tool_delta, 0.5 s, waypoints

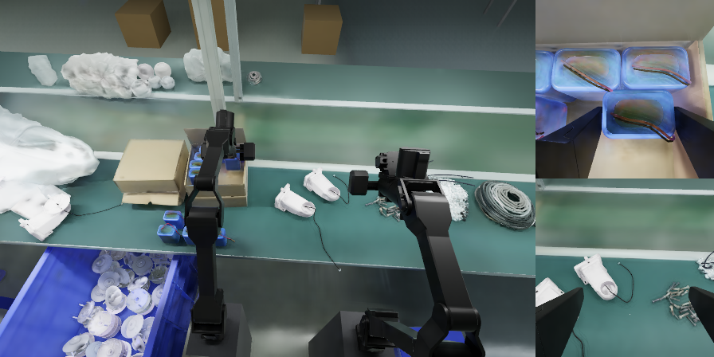R 306 575 456, 3 61 79, 100 -1 -3, 86. L -133 732 679, 0 85 53, 100 0 1, 53. Camera 876, 1 79 62, 100 -1 0

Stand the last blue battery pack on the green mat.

R500500500 L463495357500500500482
